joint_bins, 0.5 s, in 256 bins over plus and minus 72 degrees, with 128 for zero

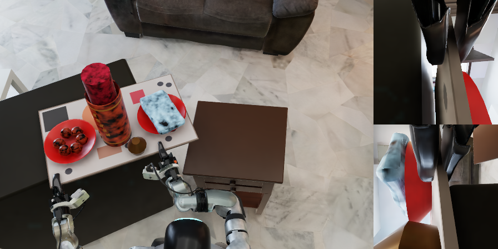R joints -76 -7 68 -4 -33 71 20, 376 112 1020, 91 42 -6, -6 0 -100, 7. L joints 18 49 57 -5 33 -17 -26, 245 442 1028, 94 34 0, 1 -1 100, 9. Camera -102 -10 2057, 48 3 -88, 3 -100 -1

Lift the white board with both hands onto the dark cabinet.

124 141 127 144 130 124 125 0 130 134 132 147 127 116 134 0
